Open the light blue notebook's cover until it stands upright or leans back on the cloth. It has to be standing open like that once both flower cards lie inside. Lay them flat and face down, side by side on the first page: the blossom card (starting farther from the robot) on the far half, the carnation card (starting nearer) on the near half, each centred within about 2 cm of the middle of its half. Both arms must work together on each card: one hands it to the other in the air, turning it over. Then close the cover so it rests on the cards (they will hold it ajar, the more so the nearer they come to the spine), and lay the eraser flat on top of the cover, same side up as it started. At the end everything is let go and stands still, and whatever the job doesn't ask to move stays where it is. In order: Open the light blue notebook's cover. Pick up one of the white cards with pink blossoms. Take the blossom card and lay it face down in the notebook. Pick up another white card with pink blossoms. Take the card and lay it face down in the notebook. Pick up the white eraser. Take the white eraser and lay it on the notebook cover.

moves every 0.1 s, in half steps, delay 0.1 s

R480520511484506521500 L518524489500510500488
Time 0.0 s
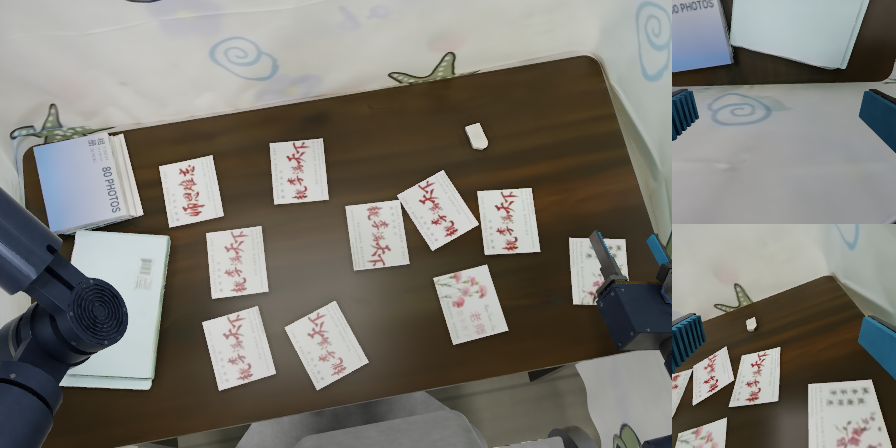C572 R598756330482534592594534506092e613728190 L389733318502600501515501401092e433698288

R454542518467514545500 L534548480498520502488
R458540519465522548500 L541558477498524502500
R471536515463526544500e443550559 L539558475498524500500e551532467
R483530513466530543500e444546563 L539556475498524500500e551530465
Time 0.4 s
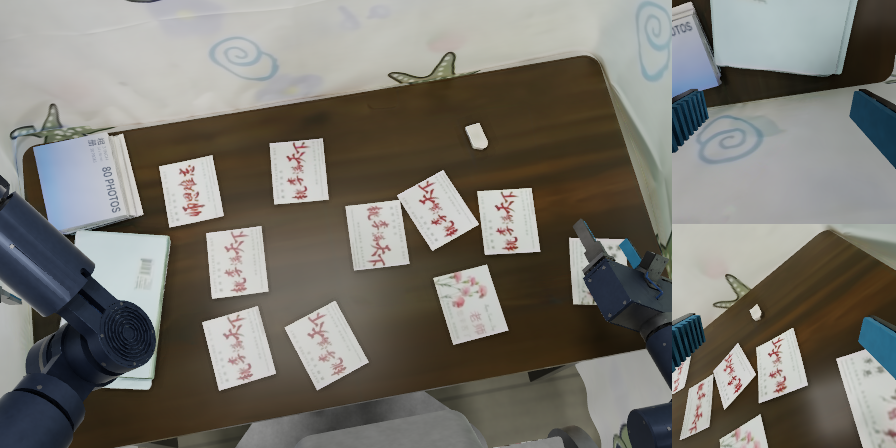C572 R592764334482548586580558484092e605737198 L396742313502600499500499400081e439705283

R494526511468532539500 L541556477496522501500
R501524506468538539500 L541556477498522502500
R507516507473542538500 L539556477498524500500
R511512506475544536500e468524561 L541558477498524500500
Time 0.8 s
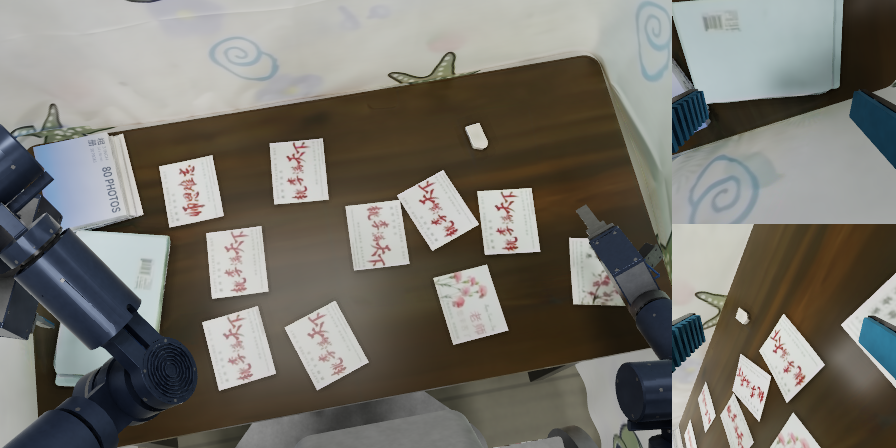C572 R593769336488563577550571450092e591745212 L405754308501600497483498401081e449712274

R511508506477544536500e487524563 L541558477498524502500e510562447
R515504505480544533500 L541558475498524502500e498568443
R514500503482548533500 L538560472496524501500
R512496502482550533500e476510563 L539558475496524499500
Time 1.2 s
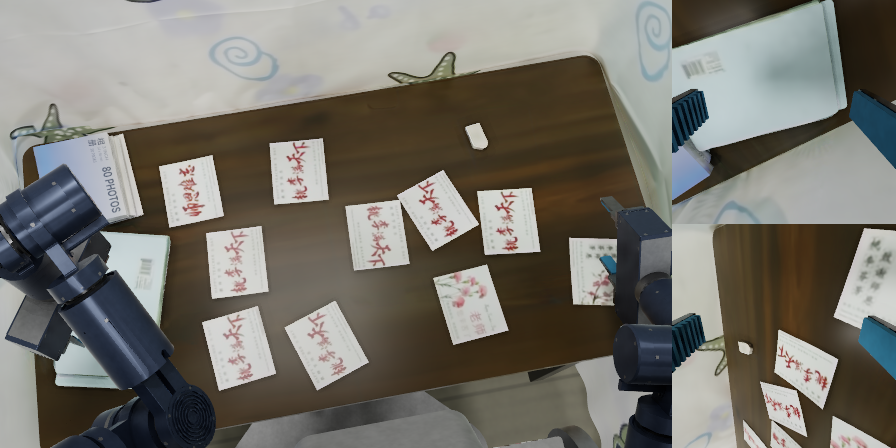C572 R598771337496572569508569428092e584749226 L414766303500600496466496406080e453723263

R510494502484548534500e494514564 L539558477498524500500e499550441
R516500499484548530500 L541560475498524502500e490556435
R515504497484550530500 L540560473498524502500
R516508493484552530500e494504556 L541558475498524502500
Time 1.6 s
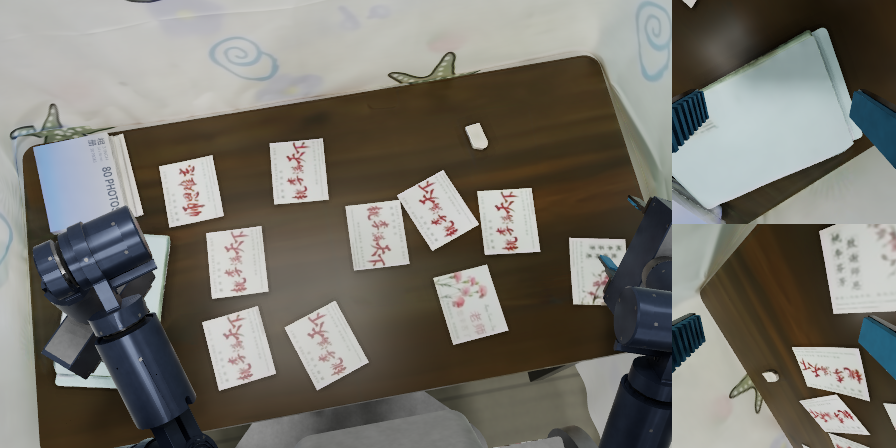C572 R603771337503580560463556426092e578750240 L423778297499600494449495414080e454732251

R516512491483552527500e509506552 L539556475498524502500e484540442
R515518486481550525500 L521532486498514500500e473534469
R513518486481552525500 L501512494
R507516485481552525500e503498551 L498504502
